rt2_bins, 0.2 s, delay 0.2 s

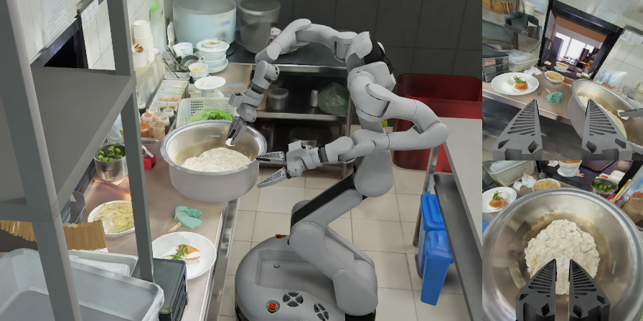R 367 -66 175, 42 27 -87, 54 -84 0, 32. L 218 261 239, 93 0 -36, 13 -94 33, 119. Base. Camera 66 2137 1491, 10 -84 -54, -99 -12 0

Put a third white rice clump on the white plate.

0 136 110 137 128 129 124 190 128 128 128 128 128 128 2 128 128 128
